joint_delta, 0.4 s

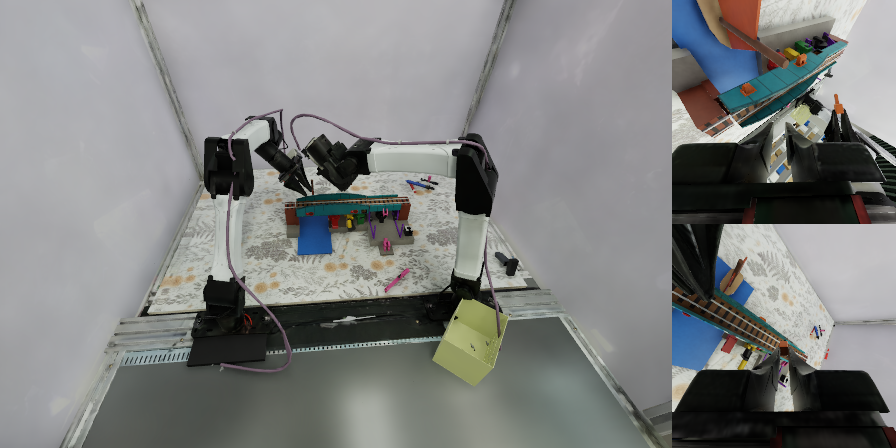R joints 56 103 89 -36 45 -10, 339 -17 214, 84 -1 -54, 40 -66 64, 12. L joints -11 130 120 -81 45 -13, 373 106 157, -14 -69 -71, 9 -73 68, 21. Camera -381 67 707, 73 -6 -69, -8 -100 0

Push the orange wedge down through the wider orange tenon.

R426620697352398701488 L500500500497500500501
